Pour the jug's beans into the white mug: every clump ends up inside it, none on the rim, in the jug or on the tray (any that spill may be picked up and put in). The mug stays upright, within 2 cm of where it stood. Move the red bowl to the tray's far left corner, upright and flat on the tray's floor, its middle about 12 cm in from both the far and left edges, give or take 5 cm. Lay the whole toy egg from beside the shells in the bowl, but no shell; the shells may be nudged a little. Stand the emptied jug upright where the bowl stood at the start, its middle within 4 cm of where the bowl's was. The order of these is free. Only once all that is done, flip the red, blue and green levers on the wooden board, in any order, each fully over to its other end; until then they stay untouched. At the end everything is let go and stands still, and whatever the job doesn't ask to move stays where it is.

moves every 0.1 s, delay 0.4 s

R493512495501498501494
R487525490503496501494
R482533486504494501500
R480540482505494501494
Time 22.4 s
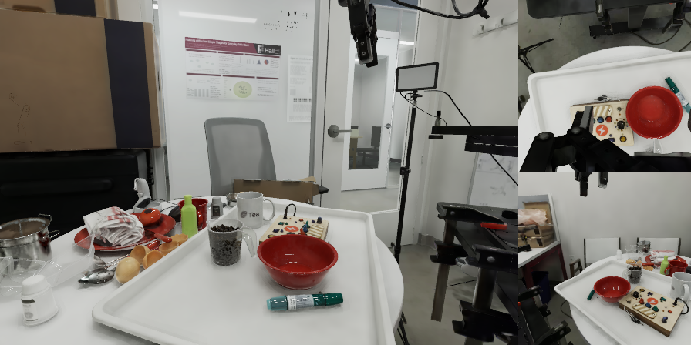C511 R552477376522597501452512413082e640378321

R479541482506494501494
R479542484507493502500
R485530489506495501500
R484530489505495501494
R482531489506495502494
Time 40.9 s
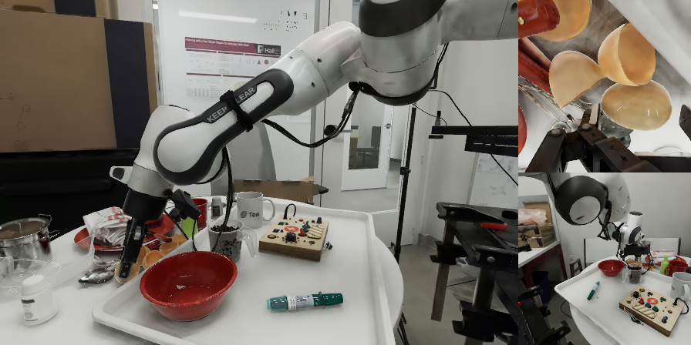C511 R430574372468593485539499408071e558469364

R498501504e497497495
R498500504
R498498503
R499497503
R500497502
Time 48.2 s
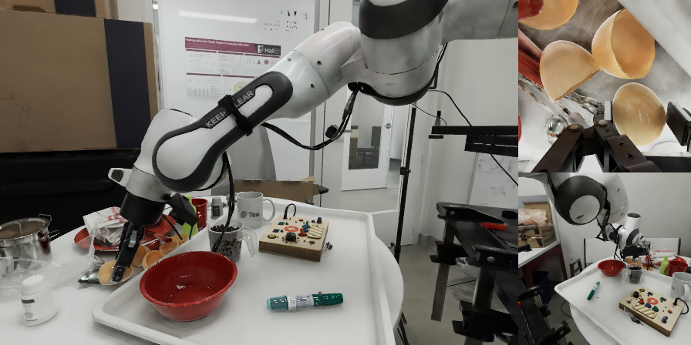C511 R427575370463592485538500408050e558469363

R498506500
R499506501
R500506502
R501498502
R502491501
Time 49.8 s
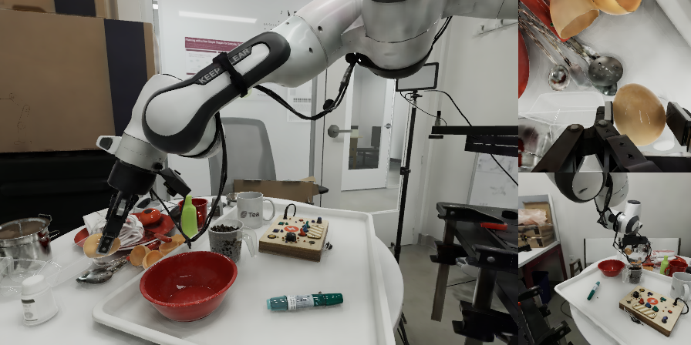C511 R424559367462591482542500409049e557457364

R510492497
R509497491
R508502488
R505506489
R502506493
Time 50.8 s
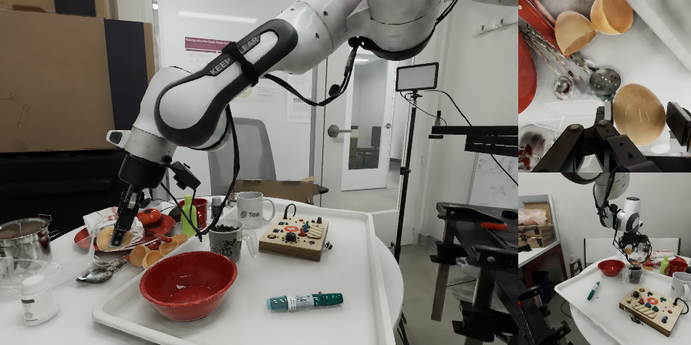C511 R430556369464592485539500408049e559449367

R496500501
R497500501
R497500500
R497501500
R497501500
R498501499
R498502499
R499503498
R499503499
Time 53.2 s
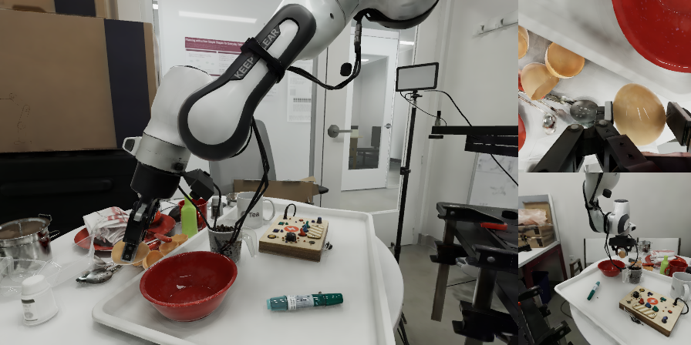C511 R441559361466594490519496402049e560438364

R558506490500517494490
R551518491500515495490
R541520495500512496490
R531521498500509498490
R521520499500506499490
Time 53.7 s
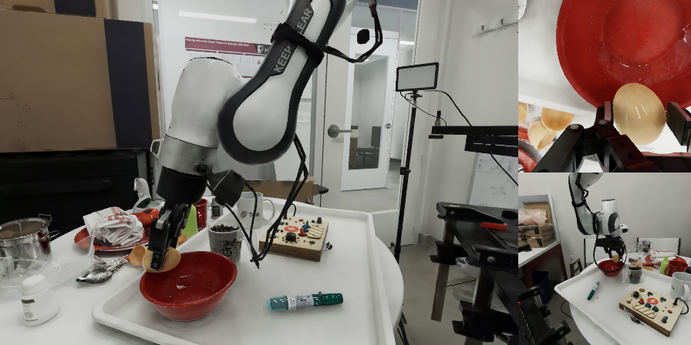C511 R458560356473596498496497400049e561425355

R515518501499504500490
R512517501499504500490
R510513501499504500490
R508510501500503500490
R506506501500503500514
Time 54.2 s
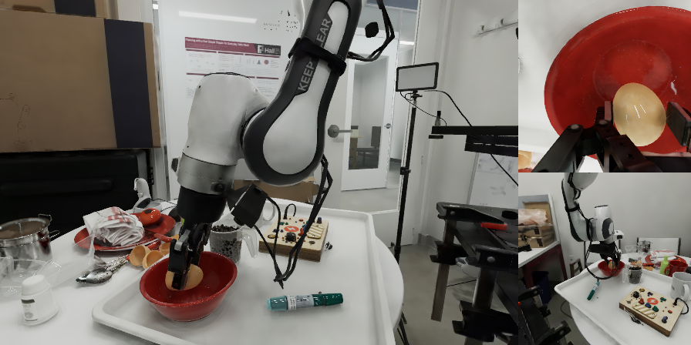C511 R467568354476597501486498401049e560424350

R505503500500503500513
R504502501499503500513
R505502501499503500507
R506502501499503500500
R506502501
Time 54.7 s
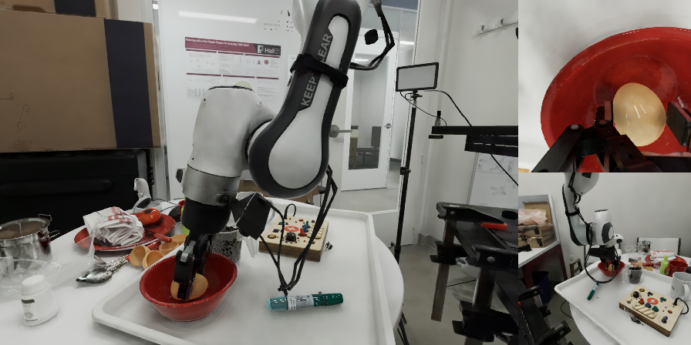C511 R469572354477597501486498401052e558426350

R505501500
R505500500
R504499499
R504499499
R503498499
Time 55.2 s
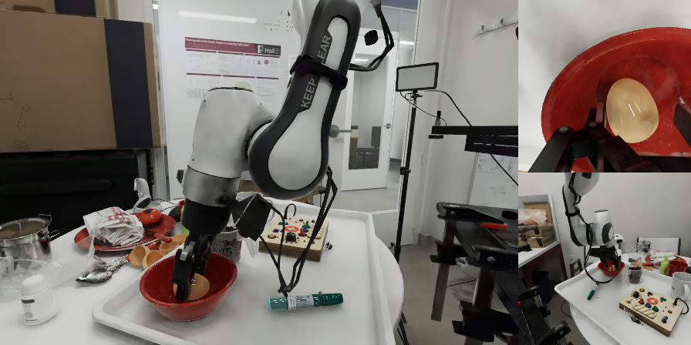C511 R469572354477597501484497401062e558427350

R507477500
R511456500
R520438508500505498500
R529428515500510496500
R537439524500516493491
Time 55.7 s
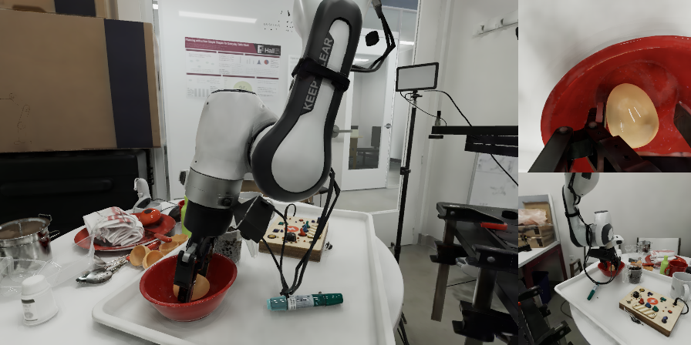C511 R470573354476597501483497401062e559425350

R541453529499519491491
R536470523499516492494
R534482526499513493500
R533489530500511493500
R533492533500510494500
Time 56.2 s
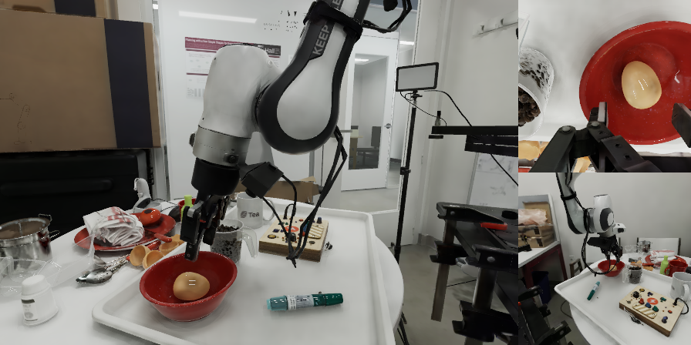C511 R474555359477597504472497404056e566413349

R526493528500508495500
R523493524500505496500
R520494519500503496500
R519494517500501497500
R517494515500500497500
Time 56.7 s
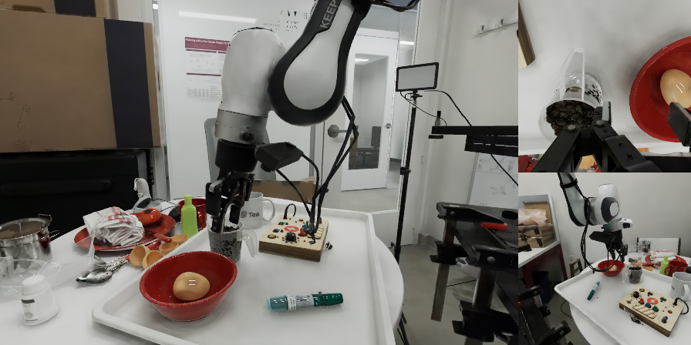C511 R484550370484598506457498410053e572406350

R515494513
R512494511
R511494509500498498500
R510494508500498498500
R509494508500498498500
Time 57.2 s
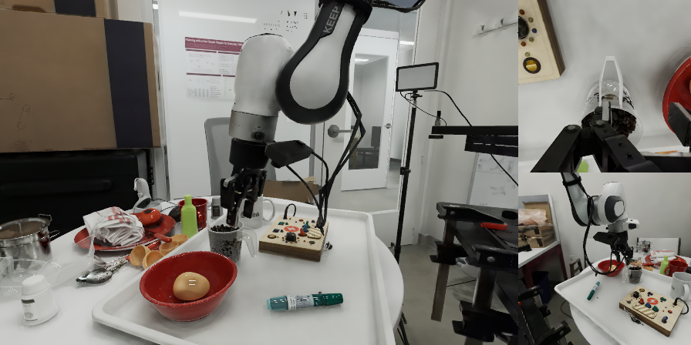C511 R490550378486599507451499413053e575404353

R509494508500498498500
R508494506500497498500
R506494503500497498500
R505494501500497498500
R504494500500497498500
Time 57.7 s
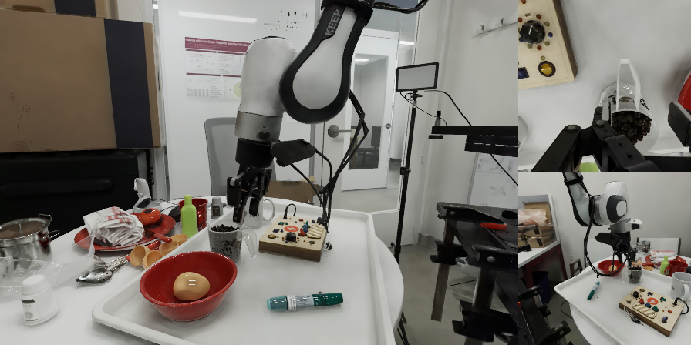C511 R493550382487599507450499413053e576404355

R504494500500497498500
R504494500500497498500
R504494500
R503495500
R501497499
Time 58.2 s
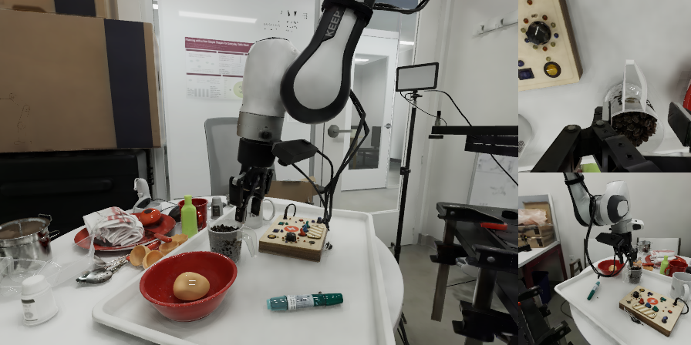C511 R494550383487599507450500413053e577404355

hold
R500501498
R499502499
hold
hold
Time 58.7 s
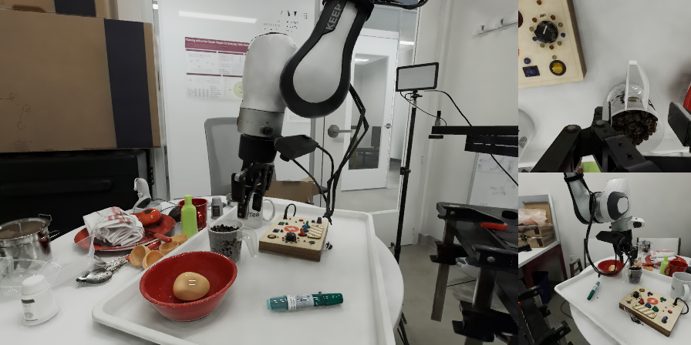C511 R495549384488599507452501412053e578403355

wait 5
R496515501
R494528501500501501500
R492539502
R488546505
R487542507
R486536508
R487524507502501502460
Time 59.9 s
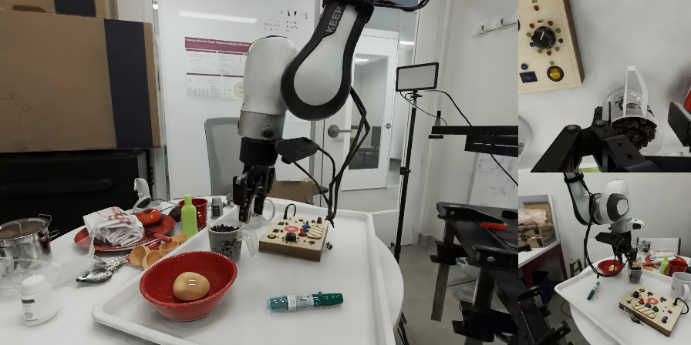C511 R496551383489599506452500412053e577404355

R488514506502501502460
R489507506503501502460
R490504506503501502460
R491503505503501502468
R492504505502501502474
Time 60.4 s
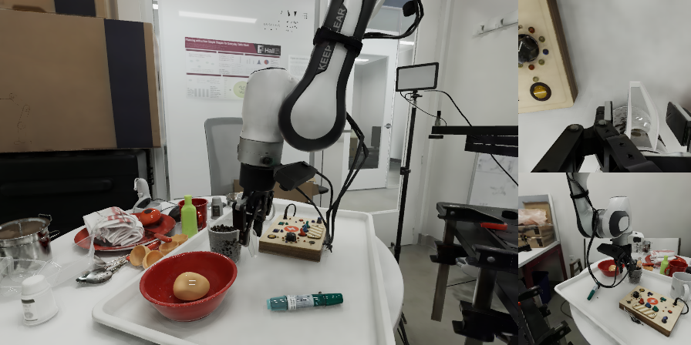C511 R495563383489599504452499412045e571412358

R493504504502500501474
R495503503502500501474
R497503502
R500503501
R501502500
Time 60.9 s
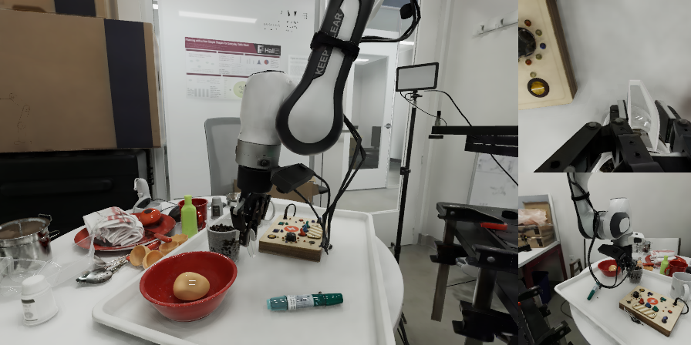C511 R494564384488599505451499413027e570413358

R502502500
R502480500
R502458500
R502458500
R504462499
